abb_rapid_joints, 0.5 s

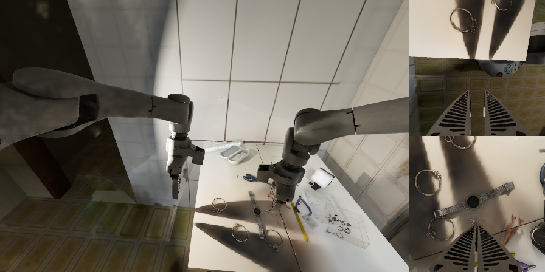R joints 54 -53 -126 -111 64 -61 22, 445 -257 43, 0 0 -100, 92 -39 0, 1. L joints -44 24 112 -82 -24 52 -78, 481 135 98, -22 10 -97, -97 2 23, 29. Base. Camera 48 26 648, 84 0 -54, 0 -100 1
T_ROB_R: MoveAbsJ [53.6,-53.0,-126.4,-110.6,63.6,-61.3,22.4], vmax, fine, tool0;
T_ROB_R: g_MoveTo 0.6;
T_ROB_L: MoveAbsJ [-44.4,24.1,112.5,-82.4,-24.3,52.0,-77.6], vmax, fine, tool0;
T_ROB_L: g_MoveTo 28.7;
Set_base [0.0,0.0,0.0];

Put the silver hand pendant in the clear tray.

T_ROB_R: MoveAbsJ [53.7,-52.9,-126.4,-110.4,64.1,-61.1,22.4], vmax, fine, tool0;
T_ROB_R: g_MoveTo 0.0;
T_ROB_L: g_MoveTo 29.4;
